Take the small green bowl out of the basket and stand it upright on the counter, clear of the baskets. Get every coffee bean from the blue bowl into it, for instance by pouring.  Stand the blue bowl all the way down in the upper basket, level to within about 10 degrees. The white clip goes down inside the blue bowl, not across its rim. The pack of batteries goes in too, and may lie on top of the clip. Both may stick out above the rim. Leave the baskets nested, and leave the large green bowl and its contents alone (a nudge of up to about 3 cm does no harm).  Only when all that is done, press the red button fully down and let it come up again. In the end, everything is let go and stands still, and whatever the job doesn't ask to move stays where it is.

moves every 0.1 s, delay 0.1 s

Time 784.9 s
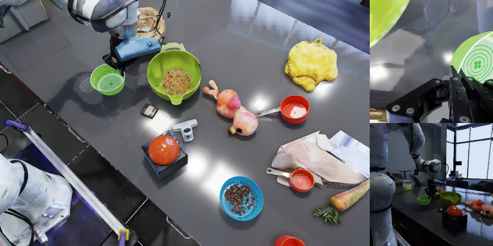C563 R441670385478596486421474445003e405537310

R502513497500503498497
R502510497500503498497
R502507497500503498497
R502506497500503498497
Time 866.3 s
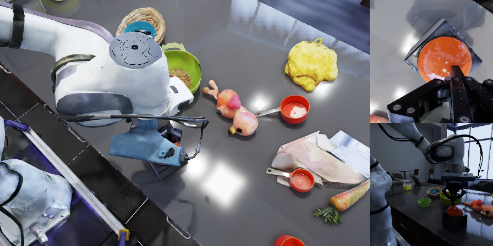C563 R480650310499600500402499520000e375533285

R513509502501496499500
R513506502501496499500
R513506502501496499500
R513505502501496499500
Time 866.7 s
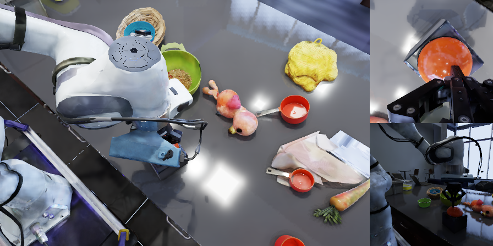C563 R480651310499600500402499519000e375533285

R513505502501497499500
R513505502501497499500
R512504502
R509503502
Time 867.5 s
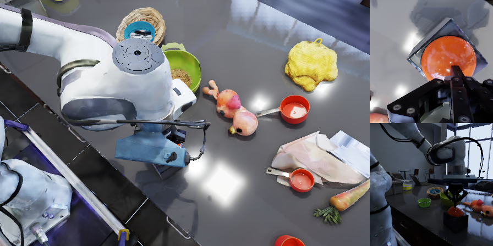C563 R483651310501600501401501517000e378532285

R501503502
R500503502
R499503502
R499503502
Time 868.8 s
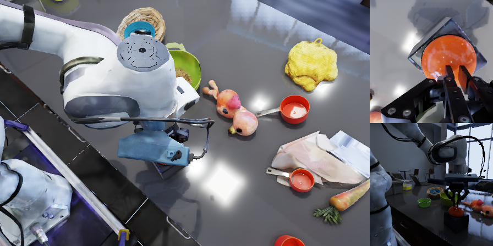C563 R484649310500600501401499516022e378532285

R495436501500500499540
R492453501500500498540
R489471500500500498532
R488483500499500499519
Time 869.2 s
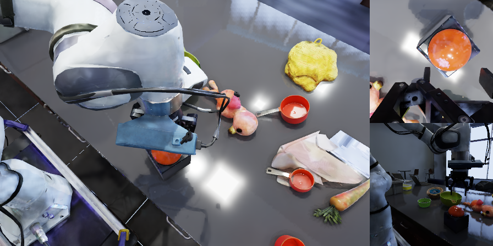C563 R486635311499600501401499516075e375533284

R488486500499500499506
R488486500
R490486500
R492487500
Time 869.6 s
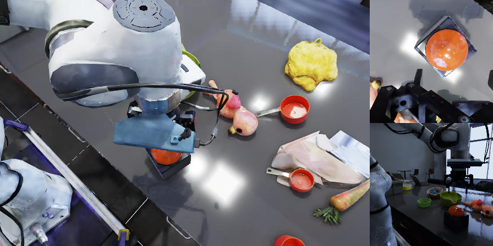C563 R485634311499600500401499515087e373533284

R495491499
R497497499
R498502500
R499505500
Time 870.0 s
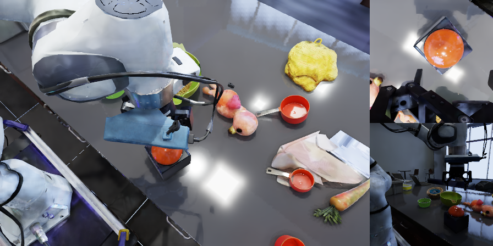C563 R483630310501600500401501516087e369534283

R501504501
R502503501
R504501501
R504501501
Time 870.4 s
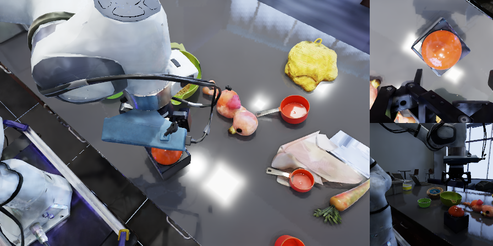C563 R482631310500600500401500516087e369534283

R504501501
R503501501
R502501500
R502501500
R502501500
R502509500500500501460
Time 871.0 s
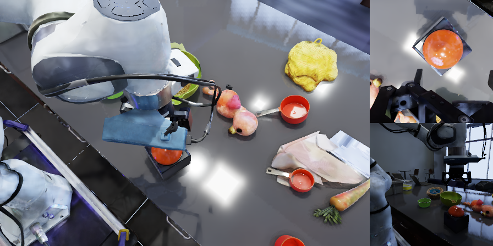C563 R483631310501600500401501516087e369534283

R502517500500500501460
R503523500500500501460
R503527500500500501460
R503527500500500501460
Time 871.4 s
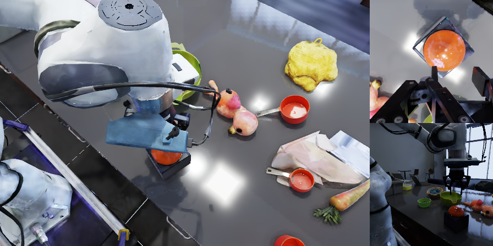C563 R483635310501600500401501516048e371533283

R502527500500500501460
R502526500500500501472
R502525500500500501488
R502518499
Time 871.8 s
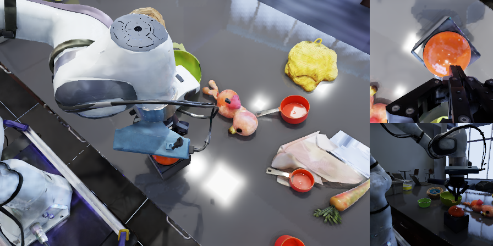C563 R484643311500600500401500516002e375533284

R502516499
R502514499
R501512500
R501511500
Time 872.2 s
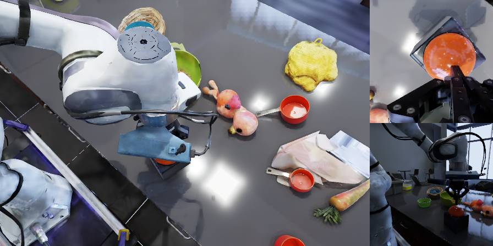C563 R484648311500600500401500516000e378532285

R500511499
R500509499
R500510499
R501510499
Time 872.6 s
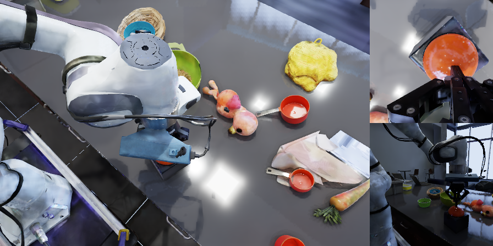C563 R484651311500600500401500516000e380532285

R500510499
R500509499
R500508499
R500508499
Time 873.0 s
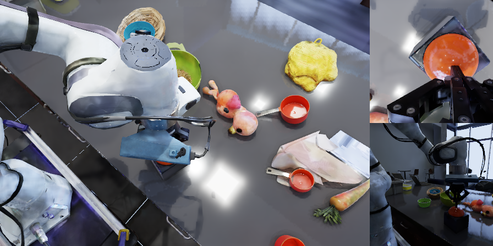C563 R484651311500600500401500516000e380532285

R500508499
R500508499
R500508499
R500508499
R499508499
R499508499
R499508499
R499508499
R499508499
R499508499
R499489499
R499471499
R499458499500500501540
R499447499500500501540
R498441499500500500540
R496440499500500499540
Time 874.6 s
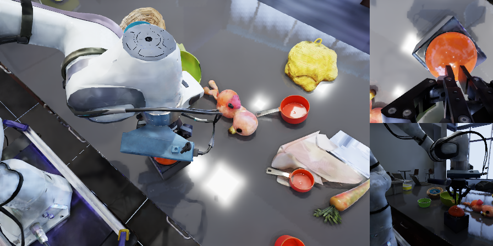C563 R485645311499600500401499516022e379532284

R495453499500500499540
R493467499500500500540
R493479499500500500532
R493485499500500501519
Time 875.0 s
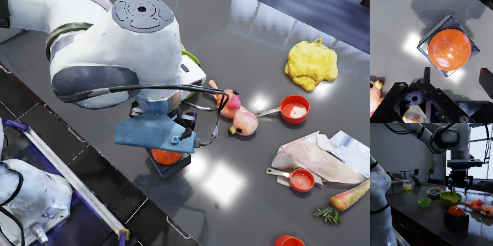C563 R486635311500600500401500516075e374533283

R494487499500500501506
R494487499
R495487500
R497489500
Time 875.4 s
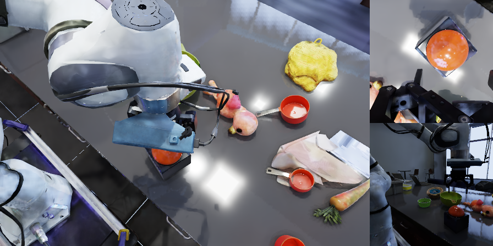C563 R485634310499600500401499516087e374533283

R498493500
R499497500
hold
R500503500
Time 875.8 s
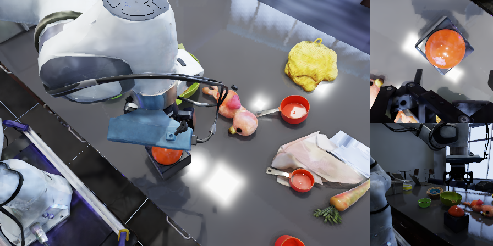C563 R484631310500600500401500516087e371533282

R500503500
R500503500
R500503500
R500503500
R500503501
R500503501
R500503501
R501502500
R501502500
R502501500
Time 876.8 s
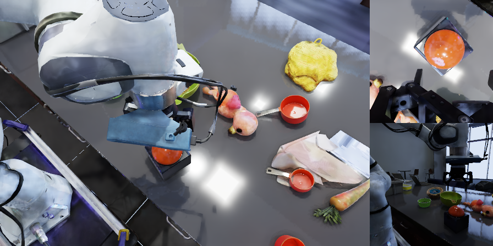C563 R484631310499600500401499516087e371533282

R502501500
R502501500
R502501500
R502500501
R502500501
R502499501
R502499501
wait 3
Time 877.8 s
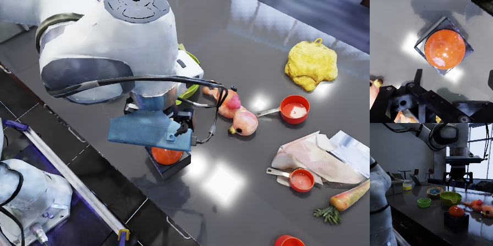C563 R484632310499600500401499516087e372533282

hold
hold
hold
hold
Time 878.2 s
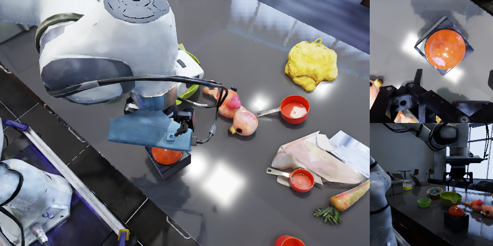C563 R484632310500600500401500516087e372533282

done
